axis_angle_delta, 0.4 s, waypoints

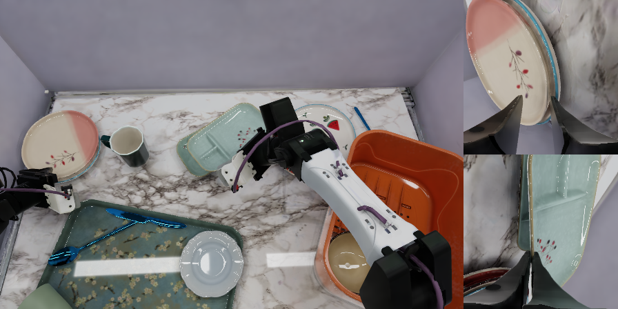R 509 -44 111, 27 57 -77, 60 52 60, 3. L 469 462 46, 69 -31 -65, -69 -2 -72, 32. Camera 159 -2 772, 45 -1 -89, -1 -100 0

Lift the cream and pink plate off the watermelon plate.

right position: -3.0 -4.0 7.1; rotation: 0.53 -0.84 0.09 5.9; gripper: 0.0
left position: 0.2 0.1 -0.2; gripper: 3.1
